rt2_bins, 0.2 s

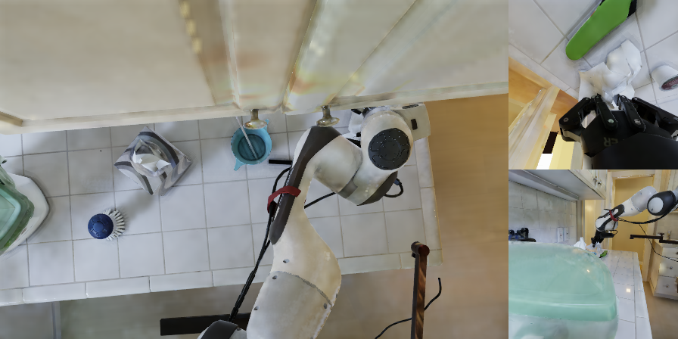R 743 -485 57, 33 -26 -91, 58 81 -2, 32. Camera 559 -164 1058, 7 -1 -100, -7 -100 1

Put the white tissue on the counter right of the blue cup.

0 128 128 128 129 129 128 254
